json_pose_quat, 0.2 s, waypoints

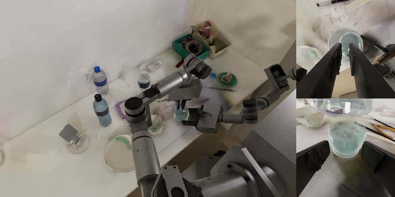R 302 -30 26, 77 40 -50, 47 -88 1, 67. L 342 -7 101, 0 0 -100, -51 -86 0, 15. Camera -4 467 952, 45 -36 -81, -63 -78 0
{"right": {"position": [0.302, -0.030, 0.026], "rotation": [0.118, -0.840, -0.209, -0.486], "gripper": 0.067}, "left": {"position": [0.342, -0.007, 0.101], "rotation": [0.002, -0.965, 0.264, 0.001], "gripper": 0.015}}

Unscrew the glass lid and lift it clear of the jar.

{"right": {"position": [0.301, -0.032, 0.024], "rotation": [0.117, -0.842, -0.209, -0.484], "gripper": 0.026}, "left": {"position": [0.373, 0.023, 0.105], "rotation": [-0.002, -0.964, 0.266, 0.000], "gripper": 0.000}}
